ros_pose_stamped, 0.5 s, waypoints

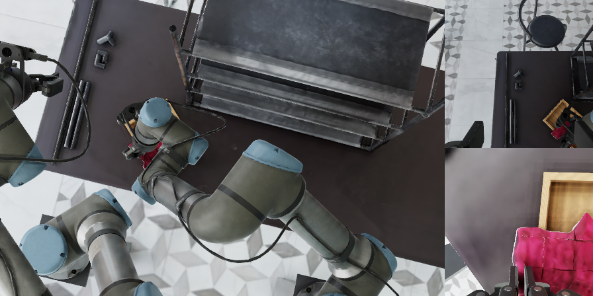R 315 238 65, -23 20 -95, 72 -62 -31, 9. L 371 410 617, 48 1 -88, 0 -100 -1, 88. Camera 91 -62 1993, 15 3 -99, 23 -97 0
right_pose: {position: {x: 0.3150, y: 0.2384, z: 0.0650}, orientation: {x: -0.898, y: -0.411, z: 0.065, w: 0.142}}
right_gripper: {position: 0.0088}
left_pose: {position: {x: 0.3708, y: 0.4102, z: 0.6169}, orientation: {x: -0.968, y: 0.001, z: -0.249, w: 0.003}}
left_gripper: {position: 0.0876}

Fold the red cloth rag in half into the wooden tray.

right_pose: {position: {x: 0.3293, y: 0.2212, z: 0.0850}, orientation: {x: -0.903, y: -0.413, z: 0.050, w: 0.107}}
right_gripper: {position: 0.0002}
